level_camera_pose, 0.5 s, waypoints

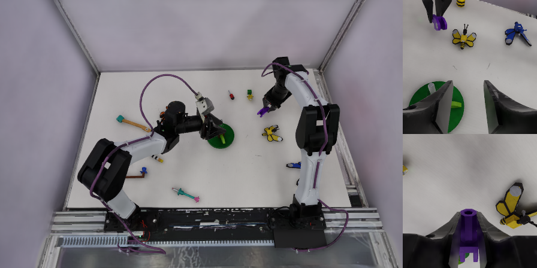R 264 887 607, 4 98 21, 66 13 -74, 20. L 50 788 462, 96 16 25, 27 -16 -95, 38. Camera 968, -3 88 48, 100 3 0
R566722402504598521566513426020 L512697366596516525527484405038

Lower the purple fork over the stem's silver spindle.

R562710393481597518546525415000 L527693375597496525526511404038
